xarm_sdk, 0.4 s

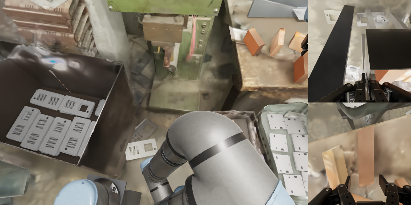R 752 -509 90, 0 0 -100, 13 99 0, 62. L 94 -191 -98, 11 -64 -76, 99 17 0, 6. Camera 60 57 762, 45 14 -88, 18 -98 -7
right.set_servo_cartesian([752.4, -509.3, 90.4, 179.8, 0.0, 172.3])
right.set_gripper_position(601)
left.set_servo_cartesian([93.9, -191.2, -98.2, -179.8, 40.3, 99.7])
left.set_gripper_position(55)

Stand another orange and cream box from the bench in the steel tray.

right.set_servo_cartesian([751.4, -506.9, 43.7, 179.8, 0.0, 172.4])
right.set_gripper_position(602)
left.set_servo_cartesian([93.8, -191.2, -98.1, -179.8, 40.3, 99.7])
left.set_gripper_position(0)
